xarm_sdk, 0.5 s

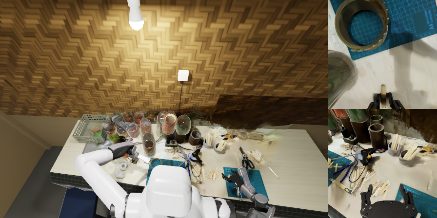R 253 -419 173, 74 33 -59, 38 -92 -4, 70. L 364 285 12, 3 -5 -100, -93 36 -4, 22. Camera -62 32 1240, 64 3 -77, 5 -100 0
right.set_servo_cartesian([253.2, -418.9, 172.9, -176.4, -53.9, 19.4])
right.set_gripper_position(850)
left.set_servo_cartesian([363.6, 284.6, 12.4, -177.6, -2.1, -111.1])
left.set_gripper_position(264)

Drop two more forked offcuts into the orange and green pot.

left.set_servo_cartesian([363.8, 283.5, 7.0, -177.5, -2.1, -111.2])
left.set_gripper_position(84)
